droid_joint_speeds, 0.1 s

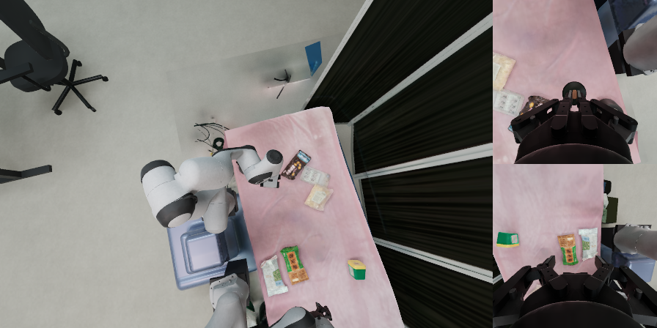R joints 0 -41 0 -154 0 112 45, 321 -249 314, -2 0 -100, -100 0 2, 85. L joints -5 -30 33 -171 10 138 75, 278 332 148, -2 -20 -98, -97 24 -3, 10. Camera 140 240 1273, 3 18 -98, 99 -17 0

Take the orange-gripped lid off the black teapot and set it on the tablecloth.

[0.00, 0.00, 0.00, 0.00, 0.00, 0.00, 0.00, 0.00, -0.45, 0.36, -0.06, -0.01, -0.39, 0.40, -0.05, 1.00]
